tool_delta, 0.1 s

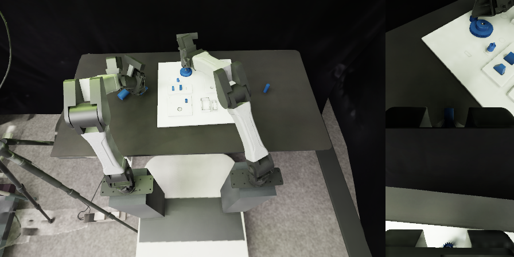R -32 797 782, -12 62 78, 99 1 14, 12. L -244 795 618, 43 68 59, 81 0 -59, 11. Camera 830, -1 89 46, 100 1 0

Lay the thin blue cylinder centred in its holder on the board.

R502502498499500500488 L500500500500500500489
